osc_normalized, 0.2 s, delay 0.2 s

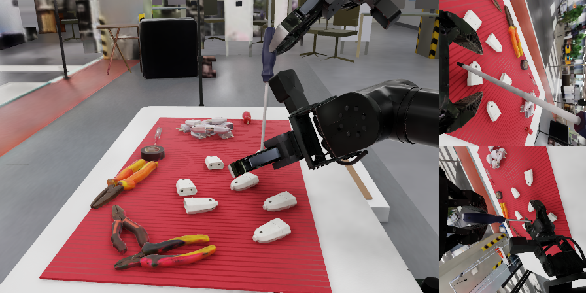R 427 -26 287, 70 20 -69, 16 89 42, 25. L 483 12 50, 60 -58 -55, -70 -72 -1, 86. Camera 483 787 395, 6 -93 -36, -100 -6 0

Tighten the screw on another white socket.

[-0.002, -0.293, -0.046, 0.262, -0.006, -0.202, 1.00, -0.009, -0.007, -0.004, 0.001, 0.003, -0.003, -0.82]
